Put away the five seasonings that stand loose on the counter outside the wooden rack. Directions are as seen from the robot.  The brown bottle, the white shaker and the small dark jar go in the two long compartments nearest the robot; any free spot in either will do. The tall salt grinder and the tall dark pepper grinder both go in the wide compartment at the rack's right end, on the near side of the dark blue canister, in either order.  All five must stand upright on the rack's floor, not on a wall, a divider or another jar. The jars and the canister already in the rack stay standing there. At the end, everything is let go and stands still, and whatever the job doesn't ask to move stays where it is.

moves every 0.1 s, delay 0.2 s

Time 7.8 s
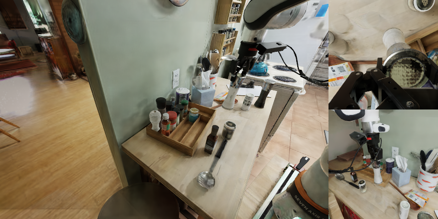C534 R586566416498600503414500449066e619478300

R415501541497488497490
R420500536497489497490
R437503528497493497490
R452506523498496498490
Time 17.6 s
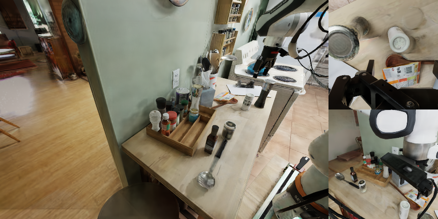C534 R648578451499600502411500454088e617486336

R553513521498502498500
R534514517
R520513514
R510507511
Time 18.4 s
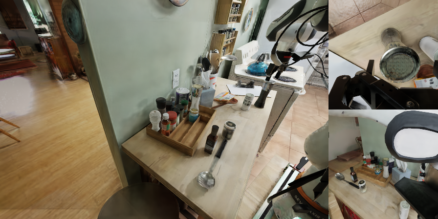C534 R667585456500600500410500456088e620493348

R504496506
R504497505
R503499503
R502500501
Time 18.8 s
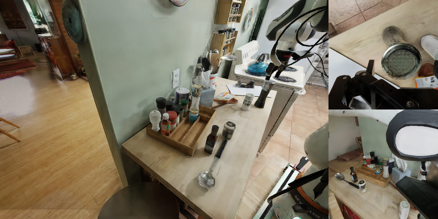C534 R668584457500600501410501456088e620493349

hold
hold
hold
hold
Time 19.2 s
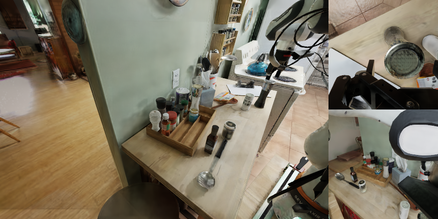C534 R668584458501600500410501456088e620494350

hold
R498502499
R496504498
R495506498
R495509498
R495512498
R496513498
R496514498
R497514499
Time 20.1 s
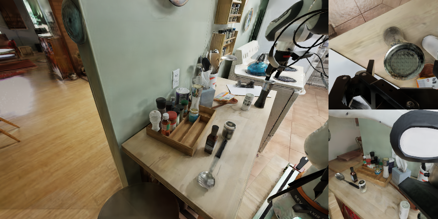C534 R668586457500600499410500456088e620494350

R497514500
R497514500
R497514501
R497515501
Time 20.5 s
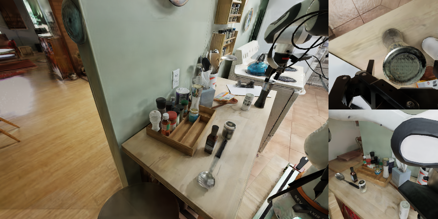C534 R668589457500600498410499457088e620495351

R497513501
R497511501
R497508500
R497505500
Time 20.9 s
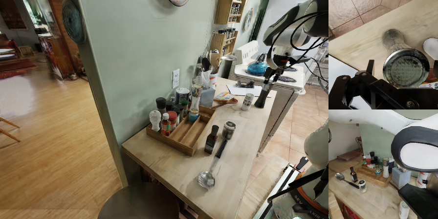C534 R668591457500600498410499457088e620496352

R497504500
R497504501
R497504501
R497503499
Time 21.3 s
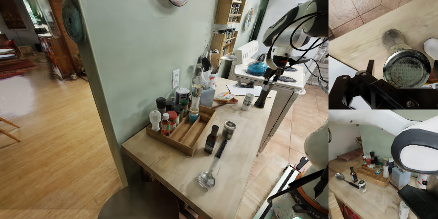C534 R668592457500600498410500457088e620496352

R497501498
R498498497
R498496497
R499496498
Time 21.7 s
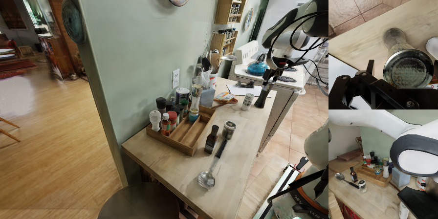C534 R668594458501600500410501456088e620495352

R499498499
hold
hold
hold
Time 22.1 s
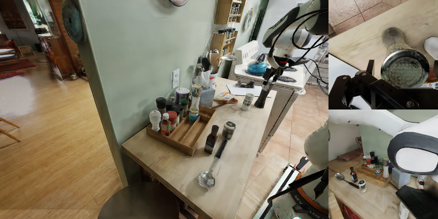C534 R667592457500600500410500456088e620495351

hold
R502501501
R502501501
R502501501
R502501501
R502501501
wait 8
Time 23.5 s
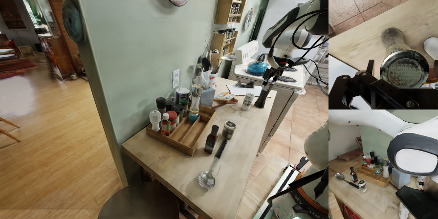C534 R667593457500600500410500456088e620495351

hold
R501499501500500500460
R501499501500500500460
R501499501500500500460
R501499501500500500460
R501500500500500500460
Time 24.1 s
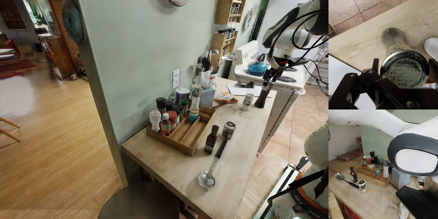C534 R667593457500600500410500456066e620495351

R500500500500500500460
R501493500500500500460
R501487500
R500467500
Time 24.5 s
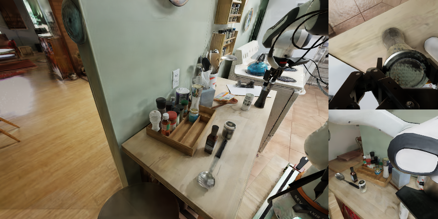C534 R667593457500600500410501456066e620495351

R499449499
R494427496
R489411493
R479407488499500502490
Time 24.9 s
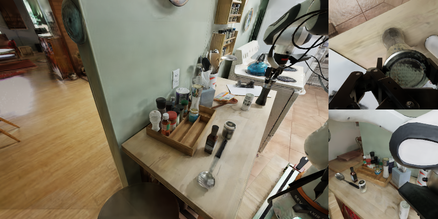C534 R668584459502600501411502455066e620494349

R471410485499500502490
R459428481499498501490
R450445479499497500490
R439468475499496500490
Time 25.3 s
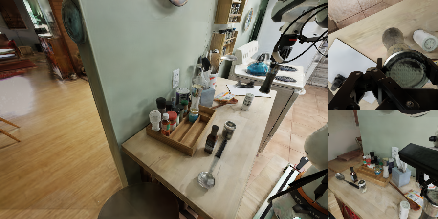C534 R663559457501600501412501453066e619490344

R432485472499495501490
R423500465498492501490
R416509459499490501490
R412513456500488501490
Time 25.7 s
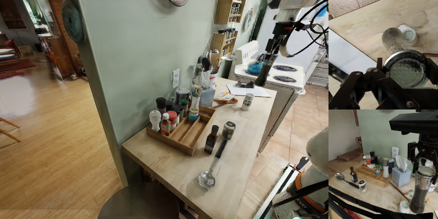C534 R646552453501600500416501446066e616486336

R410514455501487501490
R411513454502486502490
R413513455502486502490
R415513455502486501490
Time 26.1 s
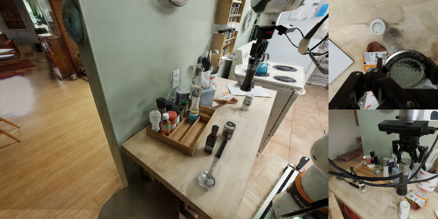C534 R619557445501600498425499434066e613482326

R416513456502487501490
R417514457503488500490
R418514458503489500490
R426515461502491500490
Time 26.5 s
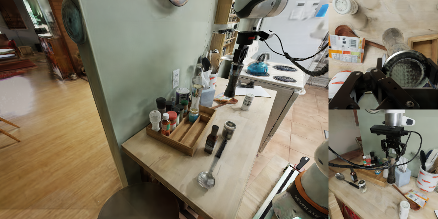C534 R589562434500600498438499421066e611480318

R433516464502493501490
R451517471502496501490
R464518477502498501490
R481519483
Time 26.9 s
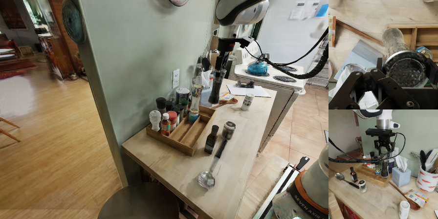C534 R570568426501600498446499416066e610479316

R491519487
R497518490
R498516492
R497510493
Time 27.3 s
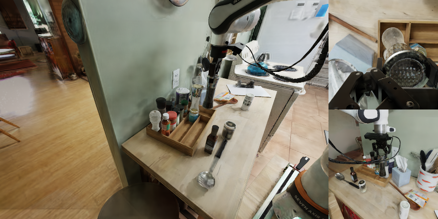C534 R566574424501600499448500415066e609479316

R497504493
R497500493
R497498493
R497498493
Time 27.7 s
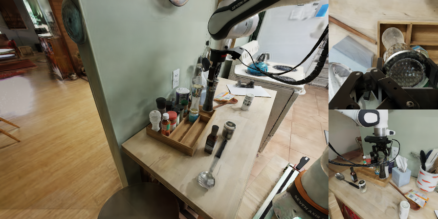C534 R566577423501600499448500415066e608479316

R497498493
R497498493
R497497493
R498497494
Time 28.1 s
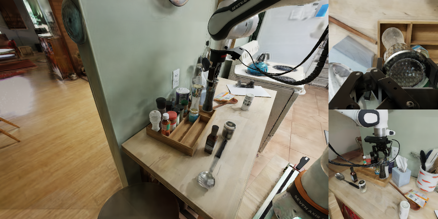C534 R566577423501600499446500416066e609479316

R499497496
R500499498
hold
hold
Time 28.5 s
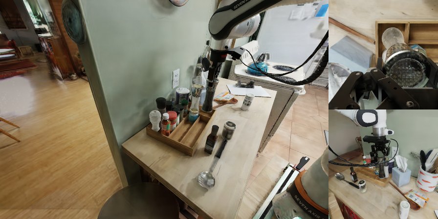C534 R565576422500600500446500416066e609479314

R499501502
R499501502
R499501502
hold
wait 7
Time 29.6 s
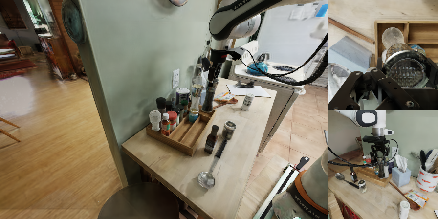C534 R565576421500600500446500416066e609479314

R500498501
R500498501
R500498501
hold
R500502500
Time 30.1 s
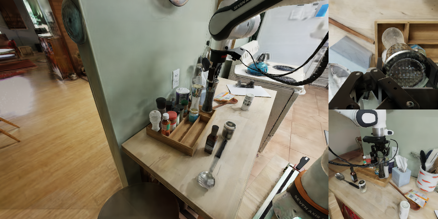C534 R565576422500600500446500416066e609479314

R500506500
R499509500
R499511500
R499509499
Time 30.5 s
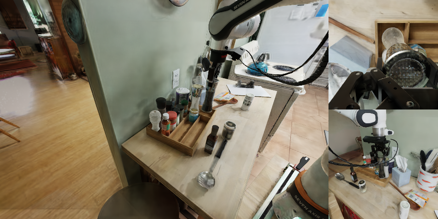C534 R565577422500600500446500416066e609479315

R499509499
R499509498
R500511497
R500512497
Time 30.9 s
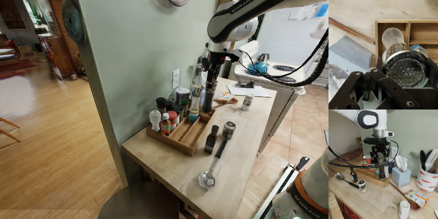C534 R565579423500600500446500416066e608479316

R500513496
R500514495
R501514495
R501514494
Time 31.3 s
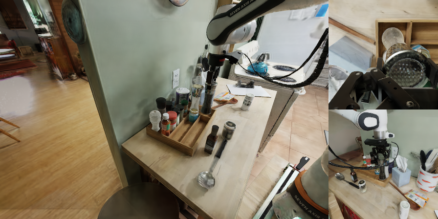C534 R564582423500600500445500416066e608480317

R501513494
R501513494
R500513494
R500513494
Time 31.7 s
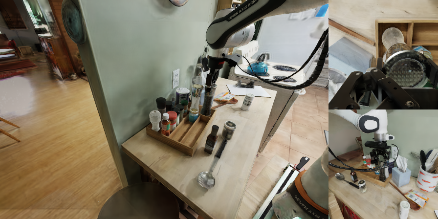C534 R564585423500600500445500416066e607480318

R500513494
R500513494
R500513494
R500512494
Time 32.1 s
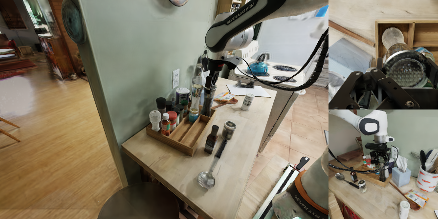C534 R564588423500600500445500416066e607480319

R500509494
R500506494
R500504494
R500503494
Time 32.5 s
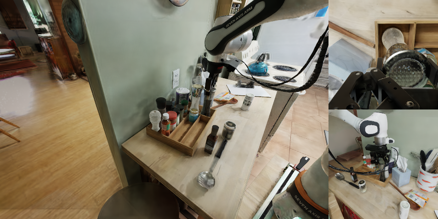C534 R564590423500600500445500416066e606480320

R500502494
R501502494
R501502494
R500501495
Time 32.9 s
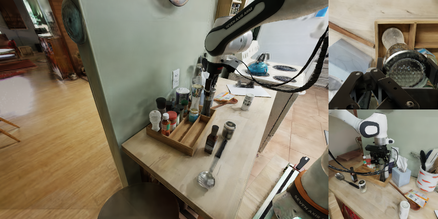C534 R564591423500600500445500416066e606480319

R500501495
R500500500
R500500500
hold
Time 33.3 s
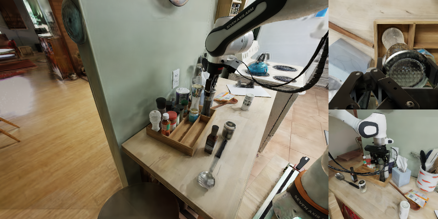C534 R564591422500600501446500416066e607480319

hold
R500500500500500500521
R500500500500500500521
R500500500500500500521
R500499501500500500515
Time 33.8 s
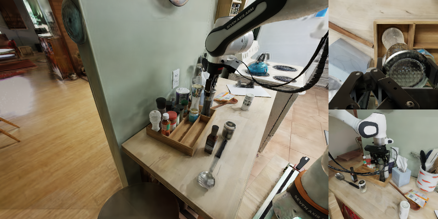C534 R564591422500600501446500416072e607480319

R501494501500500500505
R502488500
R512486494500502500500
R522486487499503499500
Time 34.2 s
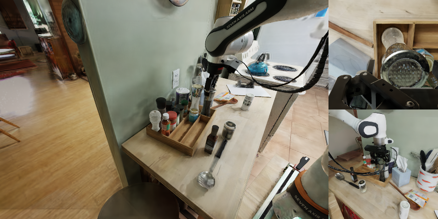C534 R564590422499600501446501416087e607480318

R535501473499506499500
R544515461499509499500
R545530445499512499500
R540538436500514499500
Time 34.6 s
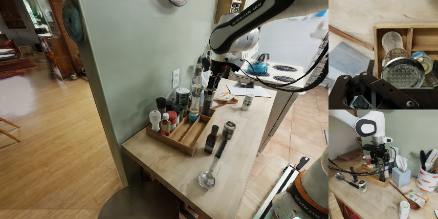C534 R572590415499600499442499418087e611479312

R532540431501515498500
R526539430502515498500
R521532439503512498500
R518525448504510498500
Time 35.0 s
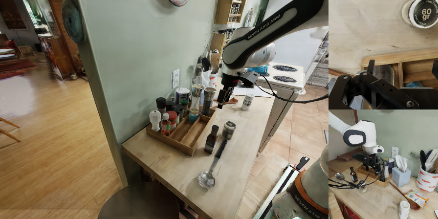C534 R579602398499600497433497426087e616478303

R515515464504507498500
R512509477504505498500
R510502490504504498500
R508499498503503498500
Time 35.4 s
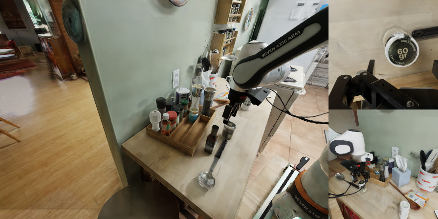C534 R583610383498600497428497430087e620478294

R507498503503503497500
R506497505502503497500
R506498505502502497500
R505498505502502497500
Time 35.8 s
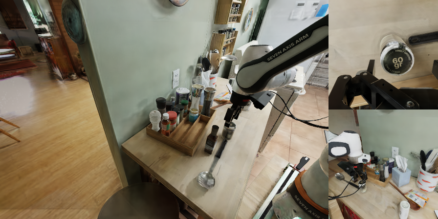C534 R583610382498600498428498431087e620478292

R504498505502502498500
R502498504
R501499502
hold
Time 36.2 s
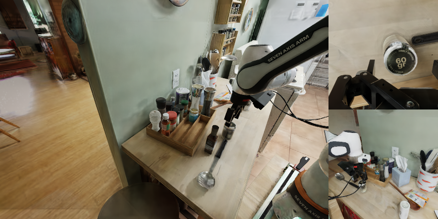C534 R584610383500600500427500432087e620478291

hold
hold
R500503500500499500494
R500506500500499500494
R500509500
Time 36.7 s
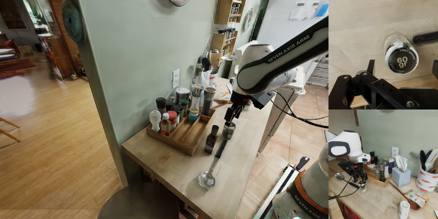C534 R584610383500600500426501432085e620478291

R500512499
R500514499
R500512499
R499513500
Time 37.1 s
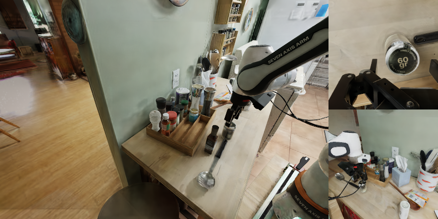C534 R584611383500600501426501432080e620478292

R499513500
R499514500
R499515499
R499516499
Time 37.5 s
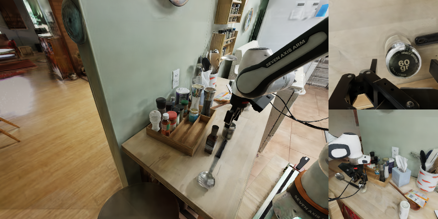C534 R584613383500600501426501432080e619478294

R499516499
R499516499
R499516499
R498516499
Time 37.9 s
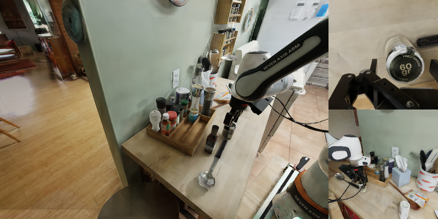C534 R585616383500600501426501432080e618478297

R498515499
R498515499
R498513499
R498510499
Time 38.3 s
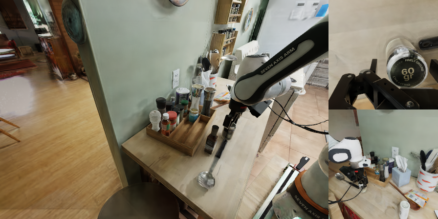C534 R585619383501600501426501432080e616478299

R498508499
R498506499
R498505499
R497505499
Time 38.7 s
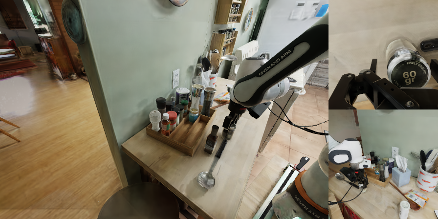C534 R585620383501600501426501432080e616478301

R497504499
R497503499
R498502500
hold
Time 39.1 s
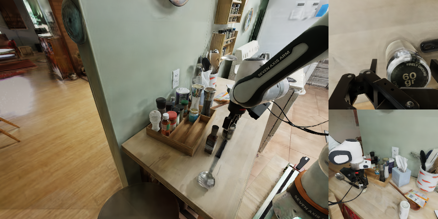C534 R584622383501600501427501432080e615478302

hold
hold
hold
hold
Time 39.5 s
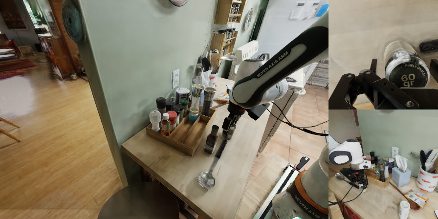C534 R584622383501600500427501432080e615478303

hold
hold
hold
hold
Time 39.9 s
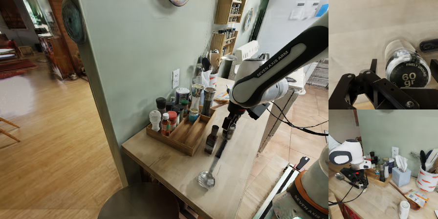C534 R584622383500600500427501432080e615478303

hold
R500500499500501500460
R500500499500501500460
R500500499500500500460
R500500499500500500460
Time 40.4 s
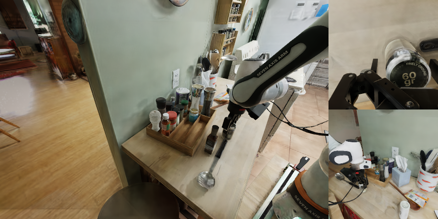C534 R584622383500600500427500432068e615478303

R500494499500500500460
R500488499499500500460
R500470499499500500460
R499453499500500500460
